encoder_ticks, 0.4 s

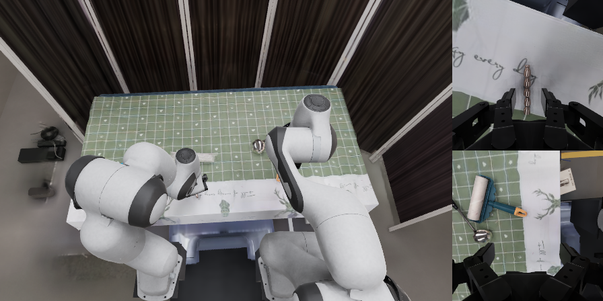R joints 0 -42 1 -152 -1 113 45, 336 -253 318, 3 -2 -100, -100 0 -3, 85. L joints -23 -1 0 -169 1 168 89, 299 127 39, -1 1 -100, -39 92 1, 35. Camera -115 -8 1215, 46 -1 -89, 2 -100 1
2048,1576,2055,315,2035,3328,2565,85,1790,2042,2051,125,2056,3961,3064,35

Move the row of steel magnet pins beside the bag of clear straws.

2048,1576,2055,315,2035,3328,2565,85,1791,2088,2052,133,2060,4001,3061,35
